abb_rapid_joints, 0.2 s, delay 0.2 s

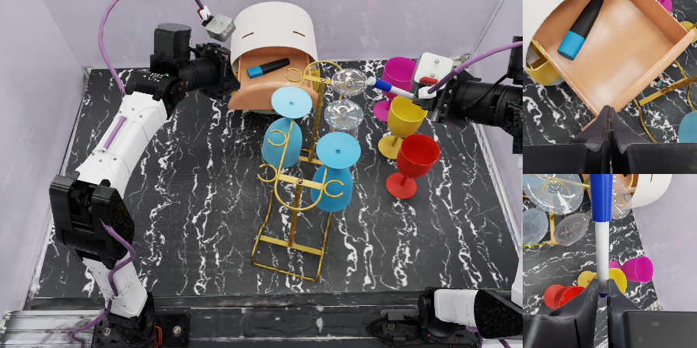R joints -4 74 106 -71 -44 -68, 290 -226 400, 60 65 -46, 77 -31 56, 9. L joints -17 103 98 -26 27 3, 461 92 263, 60 -65 -46, -65 -74 19, 0. Camera -173 23 951, 51 2 -86, -1 -100 -3
T_ROB_R: MoveAbsJ [-3.6,73.7,105.7,-70.7,-44.3,-67.7], vmax, fine, tool0;
T_ROB_R: g_MoveTo 9.0;
T_ROB_L: MoveAbsJ [-16.6,102.5,98.0,-26.4,26.9,3.1], vmax, fine, tool0;
T_ROB_L: g_MoveTo 0.0;

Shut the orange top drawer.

T_ROB_R: g_MoveTo 0.0;
T_ROB_L: MoveAbsJ [-20.4,92.3,78.8,-8.9,17.1,-21.7], vmax, fine, tool0;
